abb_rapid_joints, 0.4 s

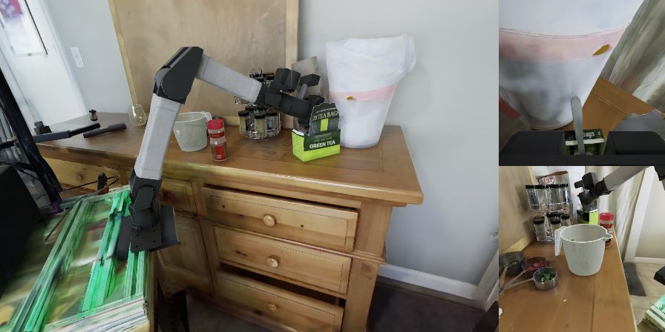R joints 10 118 88 5 23 -3, 580 38 73, 89 -22 -39, -15 -97 21, 7. Camera 119 -593 355, 26 85 -46, 94 -33 -8
MoveAbsJ [10.5,117.9,87.9,5.4,22.5,-3.4], vmax, fine, tool0;
g_MoveTo 7.4;

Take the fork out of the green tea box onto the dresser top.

MoveAbsJ [10.6,114.4,79.8,22.2,23.6,-4.1], vmax, fine, tool0;
g_MoveTo 0.0;
